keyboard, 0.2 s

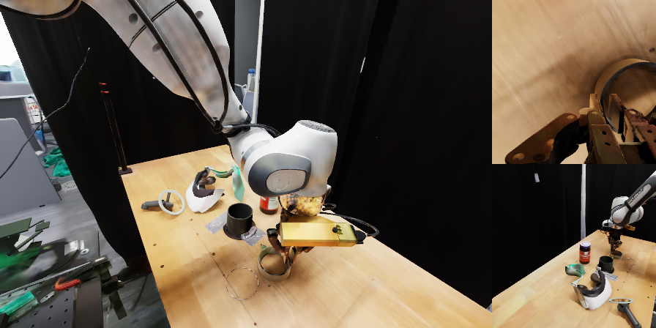R 130 444 350, -1 100 -3, -100 -1 -3, 16. Camera 480, 2 46 89, 100 -4 0

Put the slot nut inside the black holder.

> s1 z31
